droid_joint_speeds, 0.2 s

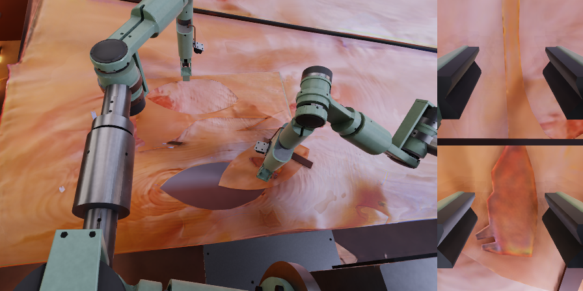R joints 160 -114 -125 -65 29 117 10, 328 75 10, 13 1 -99, 86 -50 11, 50. L joints 7 79 -15 -31 -84 86 58, 670 287 35, -1 2 -100, -100 2 1, 48. Camera 38 296 755, 43 -11 -89, -11 -99 6

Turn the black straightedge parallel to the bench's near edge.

[0.09, -0.01, 0.07, -0.03, 0.02, 0.12, 0.01, 0.34, 0.00, 0.00, 0.00, 0.00, 0.00, 0.00, 0.00, 0.34]
